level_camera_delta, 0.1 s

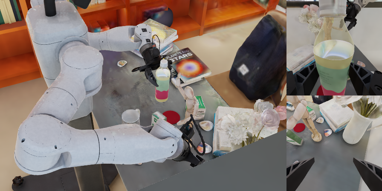R 143 883 637, 39 82 42, 73 -1 -68, 89. L 82 885 1012, 34 31 -89, -93 0 -36, 58. Camera 1090, 0 69 73, 100 0 0

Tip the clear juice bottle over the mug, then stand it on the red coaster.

R500500500500500500499 L539507490498486500459
